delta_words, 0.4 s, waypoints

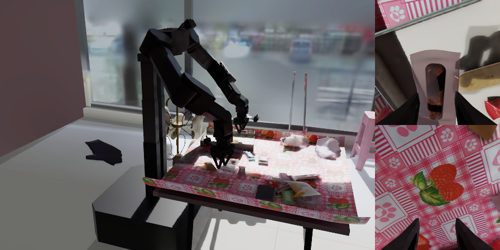R 154 681 1344, -1 100 1, 71 0 71, 42. L 320 711 1858, 0 100 0, -49 0 -87, 41. Base. Camera 778, 0 34 94, 100 0 0

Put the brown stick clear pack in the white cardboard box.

R tipaway 0 open 1 L right 13 down 22 away 26 tipaway 1 ccw 2 tipright 1 close 5 B500500500
